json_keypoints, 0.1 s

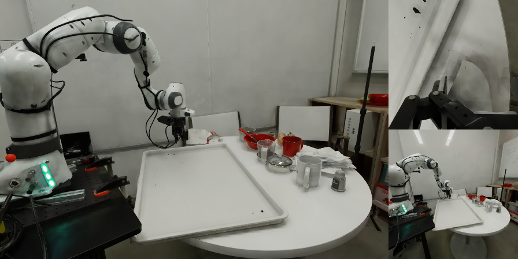R 621 273 19, 0 0 -100, -2 100 0, 81. Camera 63 -800 459, 50 82 -28, 84 -53 -5
{"arm": {"points": [621.9, 272.8, 139.5, 622.4, 222.4, 19.5, 620.3, 323.0, 19.4]}}

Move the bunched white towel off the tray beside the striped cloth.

{"arm": {"points": [623.9, 269.7, 141.8, 624.6, 219.7, 21.8, 622.5, 319.9, 21.9]}}
